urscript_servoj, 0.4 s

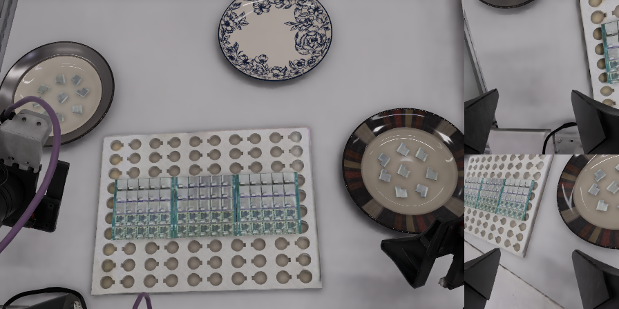R joints 17 11 21 -39 -20 24, 148 -186 152, 67 56 -48, 31 -81 -50, 86. L joints 19 48 41 -47 5 32, 201 383 147, 56 11 -82, -17 -95 -25, 86. Camera -2 5 854, 36 9 -93, 4 -100 -8
servoj([0.3043, 0.1954, 0.3599, -0.6872, -0.3510, 0.4161]) # right
rq_move(0) # right
servoj([0.3240, 0.8440, 0.7205, -0.8139, 0.0797, 0.5651]) # left
rq_move(0) # left

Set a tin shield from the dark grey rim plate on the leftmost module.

servoj([0.3810, 0.7847, 0.6039, -0.6818, -0.0017, 0.4301]) # right
rq_move(37) # right
servoj([0.3417, 1.4220, 1.0512, -0.6700, 0.1649, 0.6462]) # left
rq_move(35) # left
